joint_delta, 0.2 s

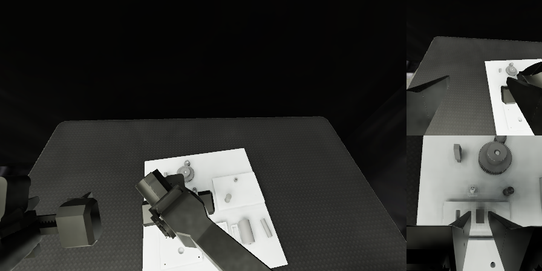R joints 42 130 105 -44 14 33, 412 68 39, 41 4 -91, 11 -99 0, 25. L joints 0 71 75 -45 -1 -1, 354 254 277, 75 2 -66, 3 -100 1, 86. Camera 232 25 602, 61 -6 -79, -7 -100 3

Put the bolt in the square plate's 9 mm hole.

R501492520476504500500
